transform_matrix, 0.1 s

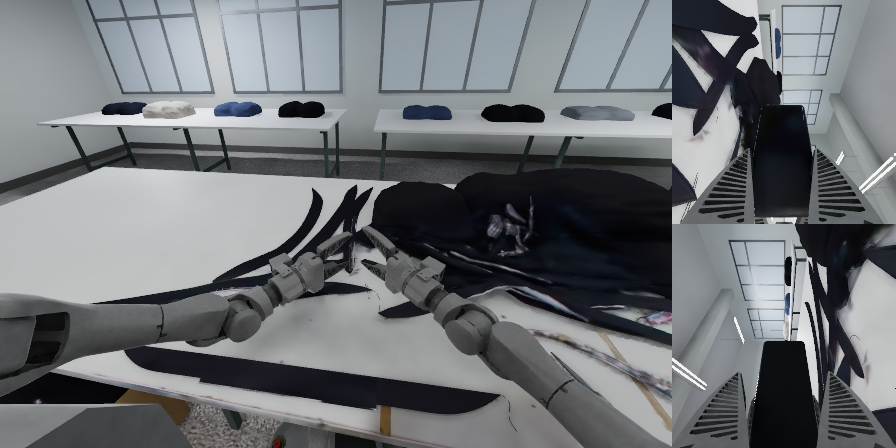R 392 -49 135, 83 56 0, 1 -1 -100, 106. L 384 6 134, 69 -72 0, 0 0 100, 78. Base. Camera -235 27 593, 85 1 -52, 0 -100 -2
right matrix: 0.555 0.005 0.832 0.392 -0.832 -0.008 0.555 -0.049 0.010 -1.000 0.000 0.135; gripper: 0.106
left matrix: 0.721 -0.005 0.693 0.384 0.693 0.002 -0.721 0.006 0.002 1.000 0.005 0.134; gripper: 0.078
base: 0.000 0.000 0.000

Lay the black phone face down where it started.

right matrix: 0.557 0.006 0.831 0.399 -0.831 -0.008 0.557 -0.041 0.010 -1.000 0.001 0.136; gripper: 0.108
left matrix: 0.722 -0.003 0.692 0.384 0.692 0.002 -0.722 0.006 0.001 1.000 0.003 0.134; gripper: 0.066
